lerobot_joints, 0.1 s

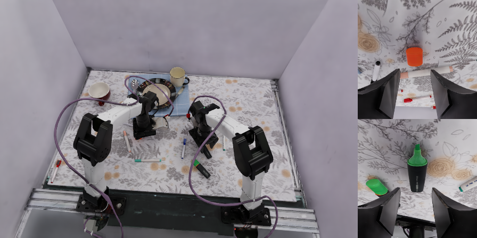R joints 31 113 83 -61 -1 0, 277 -134 40, -2 -1 -100, 53 -85 0, 46. L joints -24 113 84 -63 -1 54, 325 194 46, -1 2 -100, -98 -21 1, 46. Camera -132 -20 943, 53 2 -85, 7 -100 1
{"right_j1.pos": 31.3, "right_j2.pos": 113.1, "right_j3.pos": 82.8, "right_j4.pos": -61.0, "right_j5.pos": -0.8, "right_j6.pos": -0.3, "right_grip.pos": 51, "left_j1.pos": -23.8, "left_j2.pos": 113.3, "left_j3.pos": 84.5, "left_j4.pos": -62.5, "left_j5.pos": -0.6, "left_j6.pos": 54.2, "left_grip.pos": 51}

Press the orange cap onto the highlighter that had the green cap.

{"right_j1.pos": 31.2, "right_j2.pos": 113.3, "right_j3.pos": 82.4, "right_j4.pos": -60.6, "right_j5.pos": -1.1, "right_j6.pos": 0.0, "right_grip.pos": 52, "left_j1.pos": -23.8, "left_j2.pos": 113.4, "left_j3.pos": 84.1, "left_j4.pos": -62.0, "left_j5.pos": -0.5, "left_j6.pos": 54.1, "left_grip.pos": 52}
